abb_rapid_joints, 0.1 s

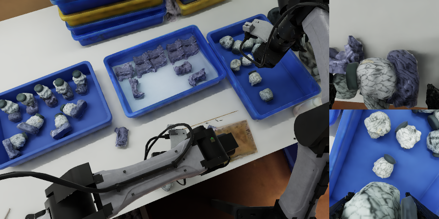R joints 0 133 136 -87 2 -48, 467 -311 147, 11 -3 -99, 73 -67 10, 51. L joints -67 127 104 -82 -6 -73, 158 -14 58, -1 29 -96, 7 -95 -29, 90. Camera 103 2 702, 35 -1 -94, -2 -100 0
T_ROB_R: MoveAbsJ [0.1,132.6,136.2,-87.0,1.5,-47.9], vmax, fine, tool0;
T_ROB_R: g_MoveTo 51.3;
T_ROB_L: MoveAbsJ [-67.0,126.6,103.6,-82.4,-5.7,-72.6], vmax, fine, tool0;
T_ROB_L: g_MoveTo 90.1;

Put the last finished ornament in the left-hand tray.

T_ROB_R: MoveAbsJ [-3.3,137.0,140.7,-87.4,1.2,-55.4], vmax, fine, tool0;
T_ROB_R: g_MoveTo 44.7;
T_ROB_L: MoveAbsJ [-66.5,126.0,99.6,-77.6,-5.7,-72.1], vmax, fine, tool0;
T_ROB_L: g_MoveTo 91.2;
